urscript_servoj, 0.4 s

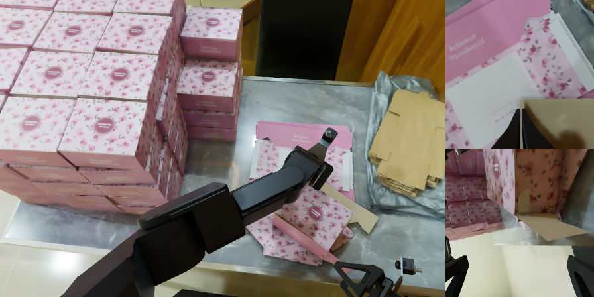R joints 29 21 -7 -104 -92 -1 55, 233 -205 99, 49 76 -42, -23 -35 -91, 99. L joints 40 10 -64 52 35 22 -52, 496 -141 68, 41 -25 -88, -53 -85 0, 2. Camera 132 -3 834, 46 12 -88, 14 -99 -6
servoj([0.4981, 0.3750, -0.1151, -1.8120, -1.6009, -0.0139, 0.9655]) # right
rq_move(3) # right
servoj([0.6934, 0.1710, -1.1207, 0.9114, 0.6132, 0.3808, -0.9010]) # left
rq_move(250) # left

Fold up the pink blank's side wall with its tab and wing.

servoj([0.4057, 0.3698, -0.0950, -1.7859, -1.6012, -0.0623, 0.9808]) # right
rq_move(0) # right
servoj([0.6932, 0.1789, -1.1204, 0.9105, 0.6180, 0.3748, -0.9020]) # left
rq_move(255) # left
